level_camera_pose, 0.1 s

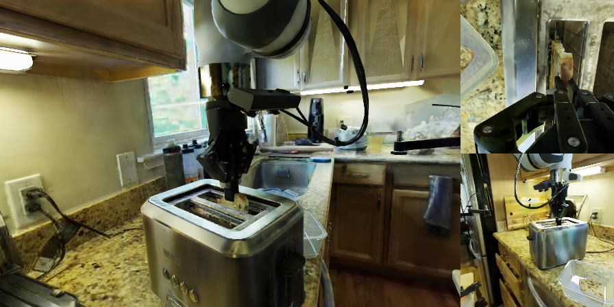R -6 145 399, 0 100 0, -68 0 -73, 7. Camera 350, -1 18 98, 100 6 0
R498536350500600500432500427007

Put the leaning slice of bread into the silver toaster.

R499536349500600500432499427008
